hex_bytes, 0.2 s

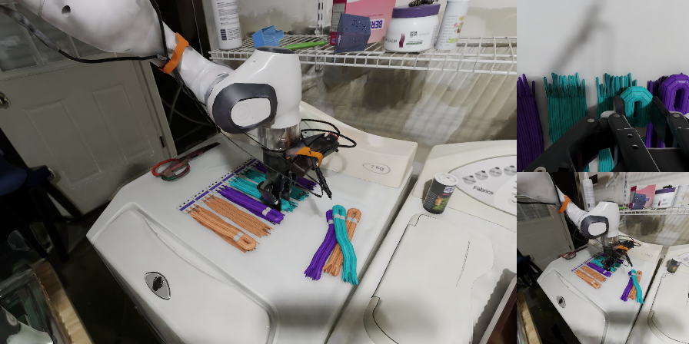R 22 422 476, 0 100 0, -66 0 -75, 30. Camera 446, -5 57 82, 100 8 0

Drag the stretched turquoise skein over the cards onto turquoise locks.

8077FD805800800800FEC
